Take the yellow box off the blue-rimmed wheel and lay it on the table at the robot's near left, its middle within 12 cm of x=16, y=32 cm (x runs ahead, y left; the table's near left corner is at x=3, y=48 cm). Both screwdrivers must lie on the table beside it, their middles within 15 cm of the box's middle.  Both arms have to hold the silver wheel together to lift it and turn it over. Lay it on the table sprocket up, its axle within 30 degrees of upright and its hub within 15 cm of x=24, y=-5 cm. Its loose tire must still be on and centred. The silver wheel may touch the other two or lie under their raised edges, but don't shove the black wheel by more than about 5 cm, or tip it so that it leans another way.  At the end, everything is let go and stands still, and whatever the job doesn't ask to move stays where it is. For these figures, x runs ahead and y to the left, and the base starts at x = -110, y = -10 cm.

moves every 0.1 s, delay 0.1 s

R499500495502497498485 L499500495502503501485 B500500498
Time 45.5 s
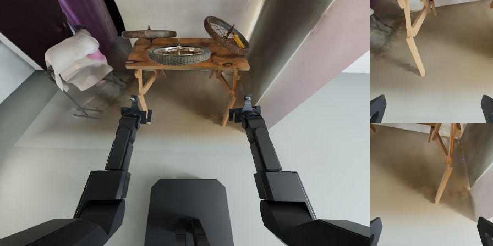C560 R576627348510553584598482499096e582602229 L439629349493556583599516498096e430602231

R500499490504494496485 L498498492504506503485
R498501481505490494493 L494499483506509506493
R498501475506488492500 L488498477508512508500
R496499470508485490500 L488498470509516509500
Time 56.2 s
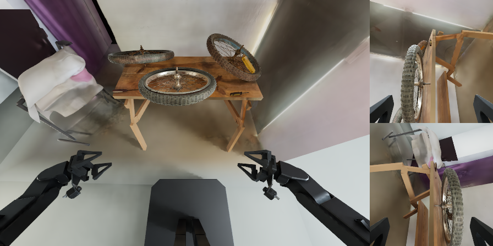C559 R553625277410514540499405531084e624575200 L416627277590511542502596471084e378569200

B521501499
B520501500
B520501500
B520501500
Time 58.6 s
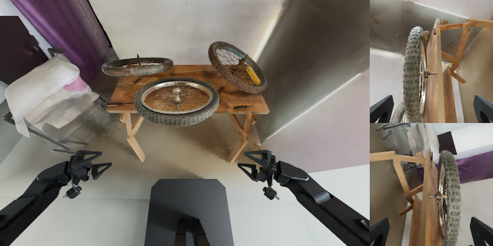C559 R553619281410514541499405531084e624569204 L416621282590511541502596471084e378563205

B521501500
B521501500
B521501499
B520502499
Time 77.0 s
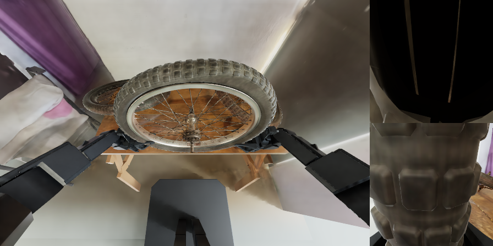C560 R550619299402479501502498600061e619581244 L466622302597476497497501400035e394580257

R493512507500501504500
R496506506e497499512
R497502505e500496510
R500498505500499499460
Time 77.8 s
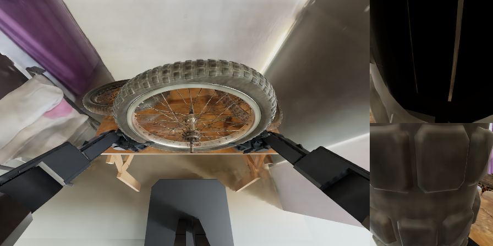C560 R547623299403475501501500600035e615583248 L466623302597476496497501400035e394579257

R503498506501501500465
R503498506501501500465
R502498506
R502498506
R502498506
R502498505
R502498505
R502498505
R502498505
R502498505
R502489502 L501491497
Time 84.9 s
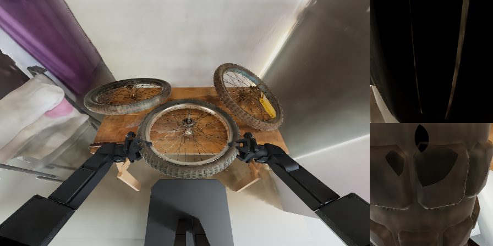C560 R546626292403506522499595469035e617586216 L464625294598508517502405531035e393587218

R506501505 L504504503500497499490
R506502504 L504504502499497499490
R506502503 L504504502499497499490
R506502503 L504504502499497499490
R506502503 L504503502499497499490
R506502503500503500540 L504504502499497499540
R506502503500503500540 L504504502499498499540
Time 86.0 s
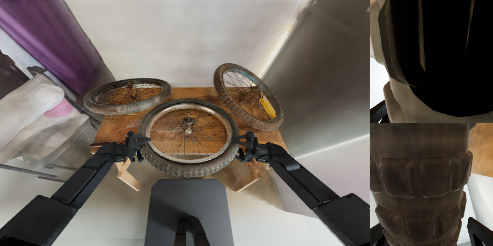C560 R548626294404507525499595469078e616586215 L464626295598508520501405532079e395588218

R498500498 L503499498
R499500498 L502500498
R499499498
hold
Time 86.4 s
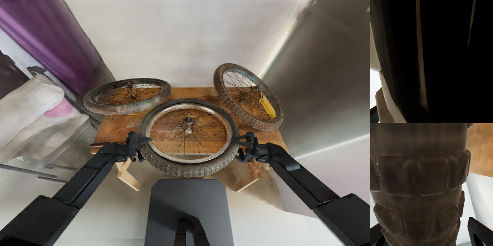C560 R548626293404507525499595469079e616586215 L464626295598507521501405531079e395589218

hold
hold
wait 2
R507498494 L493498494
R515496488 L486496488
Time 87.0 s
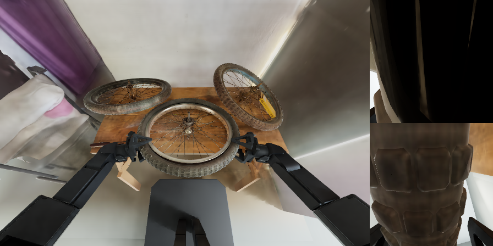C560 R548626293403507525498595469079e616586213 L464626295598507520500405530079e395588216

R527494480e503493472 L472495481e497493472
R535492476e502491465 L463493474e496489465
R530493481505497494500 L465490481504497504500
R520495484507491490500 L474489483509498506500
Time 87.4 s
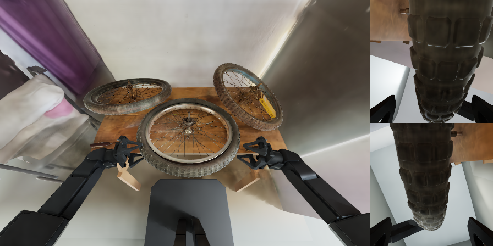C560 R558624283403508523501595470079e619582206 L454624287597507522500404529079e394586208

R515496494510486485500 L478488489514499511500
R511498500512484482500e514489515 L480490494517499515500
R504498506513484484500e511492521 L485486497519500515500e497490484
R501497508514483485500 L486487496519500515500e499491483
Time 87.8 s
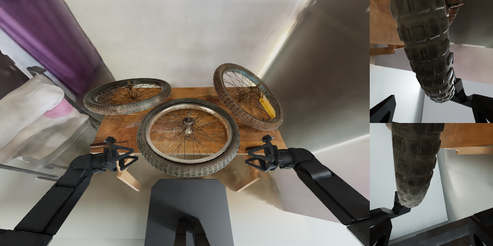C560 R563625280405532504531595490079e624576209 L447620283594521526521402501079e392581199

R504501505512483484462 L487485498521498514500
R504501506511484485462 L489487497520499515500
R502503504511484486476e515483528 L489487497520498514500
R503502506512484487500e515481529 L491487498520498514500
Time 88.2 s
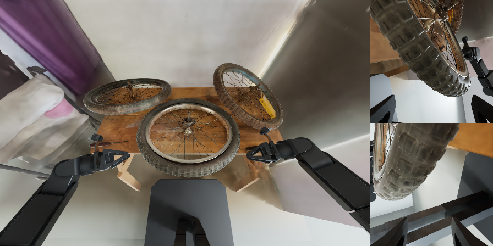C560 R563626281413549492548587511038e628573215 L442617283588531535540412475079e393579193

R509505504511483484500 L491487497520498513500
R505505506511485487500 L489484498521499513500
R502505505511485488500 L485482499520498513500
R504506507512484488500e506489522 L483480498521498513500
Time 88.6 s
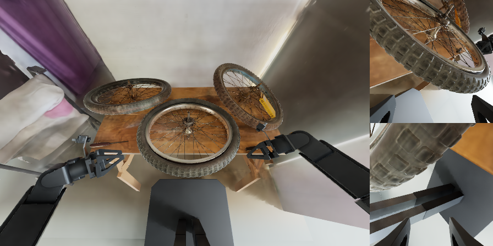C560 R567630282431570483560569539040e631568225 L437611282580536548559437449079e398579186

R506506509513483488500e506487524 L484480497521499514500
R513507509513482485500 L484481498521498513500
R511508509513482487500 L484481499521498513500
R509509509513482489500 L484482499520498512500
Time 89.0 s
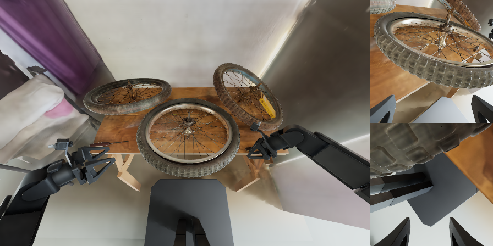C560 R571633284449584482559550563040e632566230 L431606281573536558568464436079e404581181

R511510512513482490500 L486481501518498511500
R513511513514482489500e501495516 L486482503516498510500
R515512514513482490500e500496515 L490483504515499508500
R518511512511481491500 L490486503512498506500
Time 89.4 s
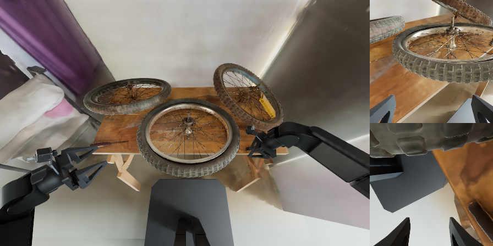C560 R575637287467594488542526587040e632566234 L426601280568533566572489431079e412586179

R524510516511483492500 L493490502508498504500e506504501
R522508516510483493500 L494492502506499503500e500500500
R523504517509483494500 L497493500503501502500
R523500517508483495500 L497496501
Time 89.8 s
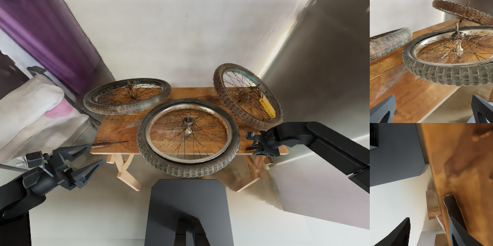C560 R583641292478597496517508598040e632565237 L425599280566529569573497432079e415588180

R524494518507485495500 L499496501
R523488517506486495500 L499496501
R519486516506489494500 L499496501
R513486513505491495500 L498496501e490492497
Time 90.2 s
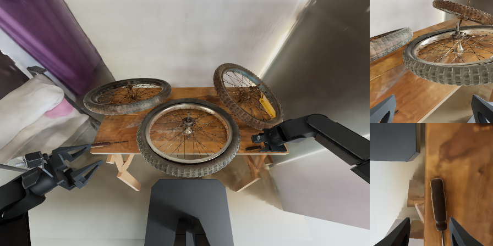C560 R591638296485599499494500600040e633562240 L425598281565528570574498432079e414588179

R505492509504492497500 L499498501e490491496
R502495508504495497500
R502498504502498498500e503492505
R501498503e503492505
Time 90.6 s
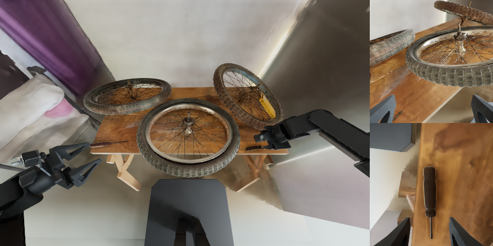C560 R591638298487599502488496599040e634561241 L424597281565529570573499432079e413587179

R505497502
R503497504
R502497503
R501498503
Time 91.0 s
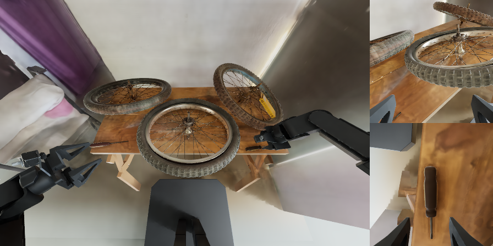C560 R592637298488599502488496599040e634560242 L424597281566528570573499432079e413586179

hold
hold
hold
R500509500
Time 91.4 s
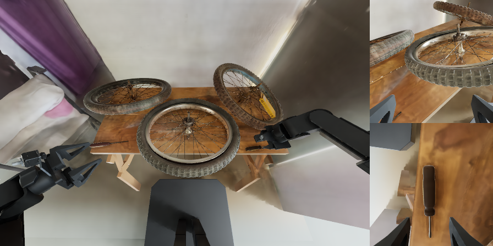C560 R592637298488599502487496599040e634560242 L424597281566529570573499432079e412586179

R499519500501499500500
R499530498
R494536495
R493536493497500500500
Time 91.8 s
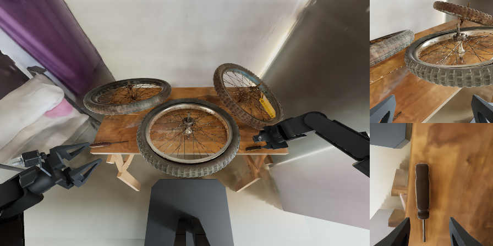C560 R591645300488599505486493599040e632562244 L424597281566529570573499432079e412586179

R496533491496500499500
R499527493
R498522495
R499514496
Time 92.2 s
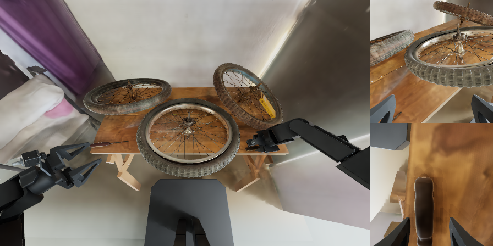C560 R591653299489599503486495599040e630566245 L424597281566529570573499432079e412586179

R499509496
R500506497
R500506497
R500506497
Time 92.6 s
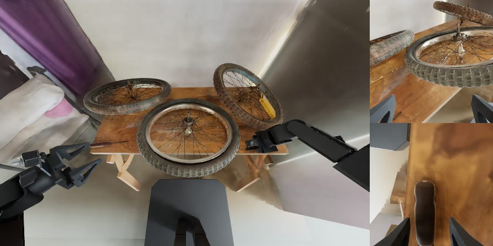C560 R591654299489599503486495599040e629567246 L424597281566529570573499432079e412586179

R498505497
R499504497
R500503497
R501502497
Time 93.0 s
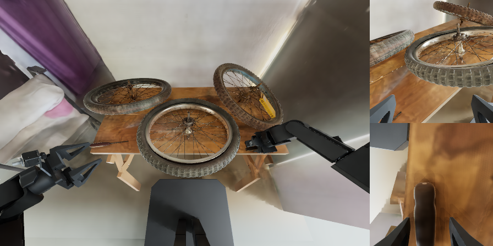C560 R590655299489599503486496599040e629567246 L424597281566529570573499432079e412586179

hold
hold
hold
hold
R500500500500500500487
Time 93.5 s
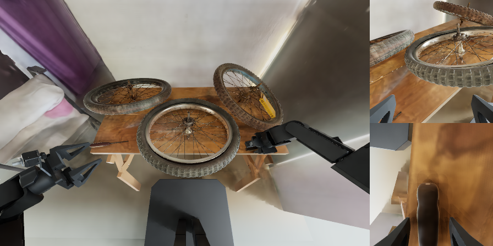C560 R591655298489599502486496599040e629567245 L424597281566529570573499432079e412586179

R500500500500500500487
R500500500500500500493
hold
hold
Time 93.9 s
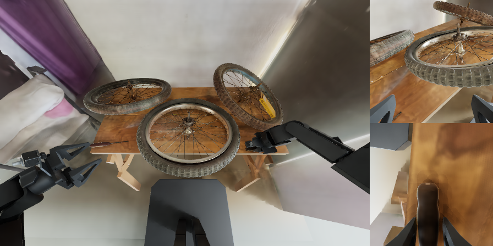C560 R591655298489599502486496599027e629567245 L424597281566529570573499432079e412586179

hold
R500500500500500500473
R500500500500500500473
R500500500500500500481
R500500500500500500481
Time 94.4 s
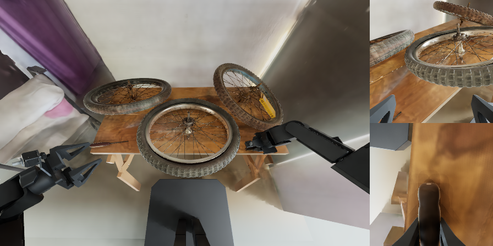C560 R591655298489599502486496599019e629567245 L424597281566529570573499432079e412586179

R500500500500500500481
R501491500
R502482500
R500467501501501502490
R504455506503501502490
R499446513504501504490
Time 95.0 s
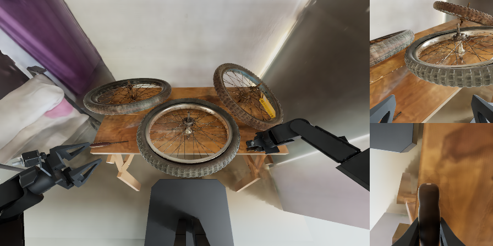C560 R590646297488599501487498599019e631565244 L424597281566529570573499432079e412586179

R489441517504502507490
R478445526504502509490
R473449532503503510490
R468457532500505510490e498486528
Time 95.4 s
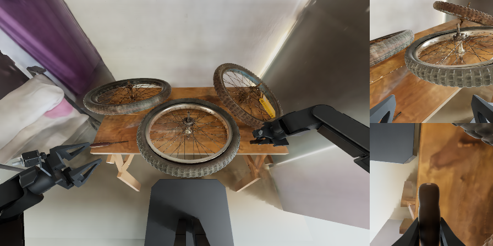C560 R581625303474597500494498600019e633559247 L424597281566529570573499432079e412586179

R466465527497506509490e495488531
R462469525495507508490
R456469526493509509490
R449468526492510508490
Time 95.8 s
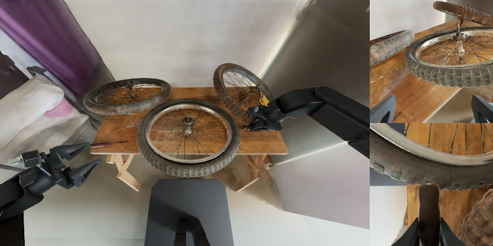C560 R567614311463593495505507600019e630557257 L424597281566529570573499432079e412586179

R447468526492512508490
R443469522493512507490
R441471519494513506490
R438471515496512505490e477498532
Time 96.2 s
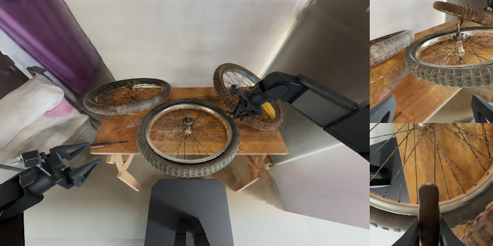C560 R547605321455589493528522593019e622558270 L424597281566529570573499432079e412586179

R440472512498511504490e477495533
R445475510500510501490
R444479507500511501490
R442484503502510499490
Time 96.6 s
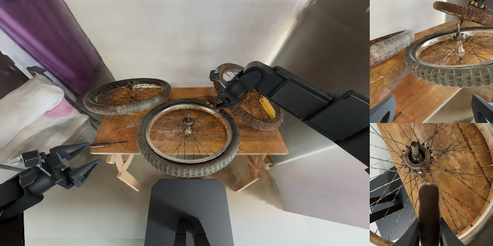C560 R526600327454589499549527583019e612560281 L424597281566529570573499432079e412586179

R443484504505510499490e464498531
R444487503507510497490e460493533
R449490504509510493490
R446494499508508495490
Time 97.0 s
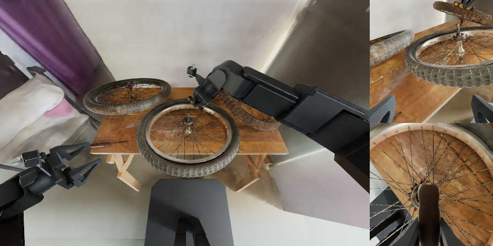C560 R506599331463592514568517571019e595562292 L424597281566529570573499432079e412586179

R449497497508507495490
R461497500508506495490e457485524
R470497504507505495490e464479523
R482495507505503495490
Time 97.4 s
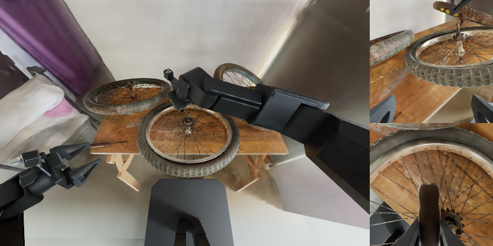C560 R488600330472592527576504565019e577562301 L424597281566529570573499432079e412586179

R487496507504503498490
R493496505
R498495504e497489506
R501495505e500488505
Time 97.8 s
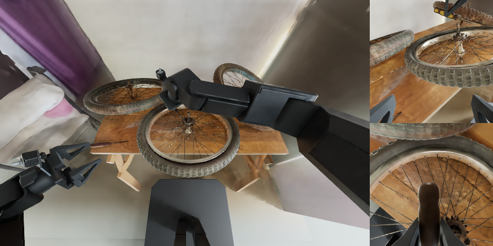C560 R486600330474592529578502563019e572560303 L424597281566529570573499432079e412586179

R502494505
R501494504
R501495503
R501495503
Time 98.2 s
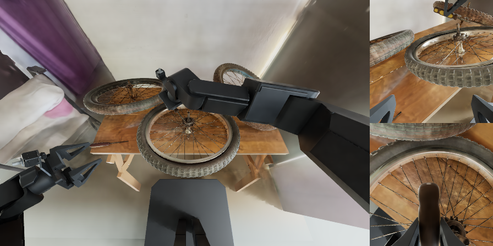C560 R486599331474592530578501563019e572558304 L424597281566529570573499432079e412586179

R501497502
hold
hold
hold
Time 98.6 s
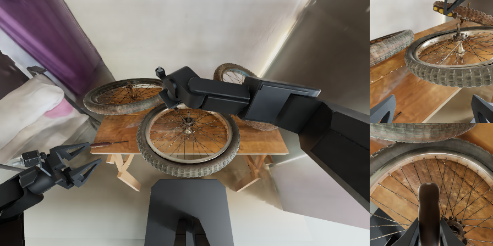C560 R485599331474592530577501563019e571557305 L424597281565529570573499432079e413586178

B501499506
B501497511
B501495516
B501494519
B502493520
B502493520
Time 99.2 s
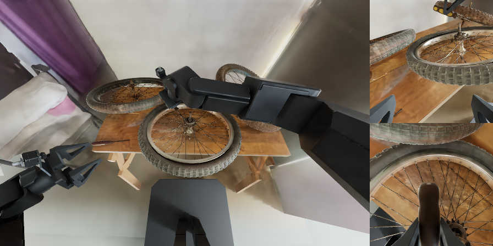C560 R485599331474592530577501564019e571557305 L424597280565529571574499433079e413586178

B502492520
B502492519
B502492519
B502492520
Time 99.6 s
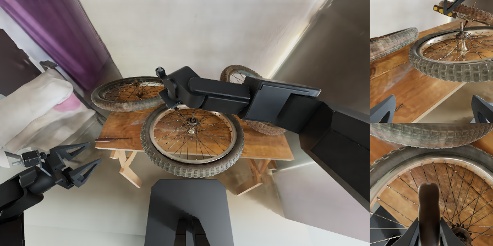C560 R485599331474592530577501564019e571557305 L424597280565529571574499433079e413586178

B502492520
B502493520
B502493520
B502493520
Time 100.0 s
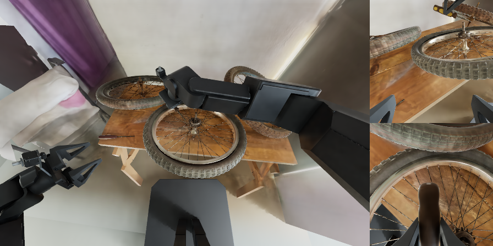C560 R484599331474592530577501564019e571557305 L424597280565529571574499433079e413586178

B502492519
B502492519
B502492519
B502492519
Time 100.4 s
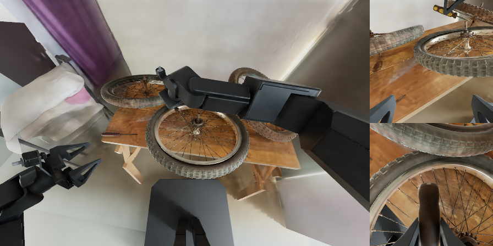C560 R485599331474592530577501564019e572557305 L424597280565529570574499432079e413586178

B502492520
B502492520
B502492520
B502492520
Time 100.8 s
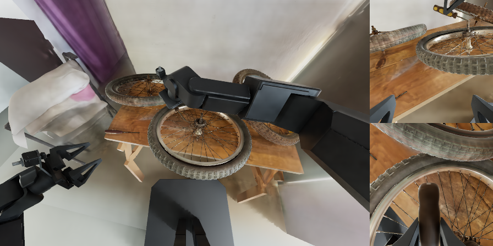C560 R485599331474592530577501564019e571557305 L424597280565529571574499433079e413586178

B502493520
B501493520
B501493519
B501492519
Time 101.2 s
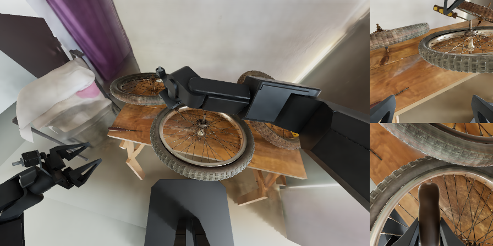C560 R485599331474592530577501564019e571557305 L424597280565529571574499433079e413586178

B502492520
B502492520
B502492520
B502492520
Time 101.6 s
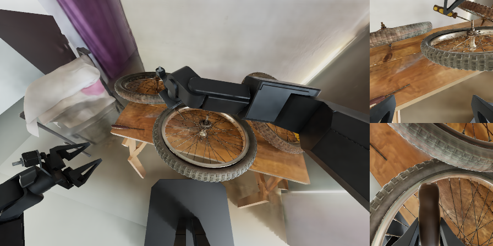C560 R485599331474592530577501564019e571557305 L424597280565529571574499433079e413586178

B502492520
B502492519
B502492519
B502492519
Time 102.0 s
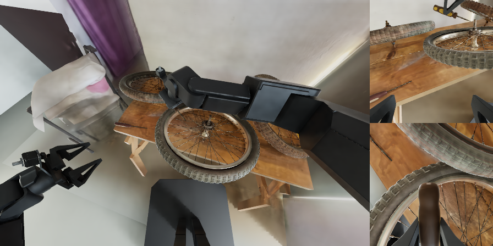C560 R484602326474592530577501564019e571560301 L423600275564529571574499433079e413589173

B501492519
B501492520
B501492520
B502492520
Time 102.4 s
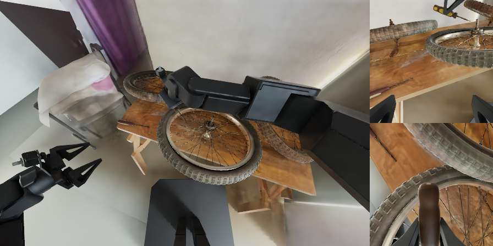C560 R484602326474592530577501564019e571560300 L423600275565529571574499433079e413589173

B502492520
B502492520
B502492520
B502493519
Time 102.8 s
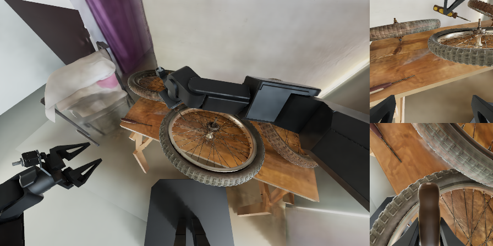C560 R484602326474592530577501564019e571560300 L423600275565529571574499433079e413589173

B501493520
B501492520
B501492520
B502492520
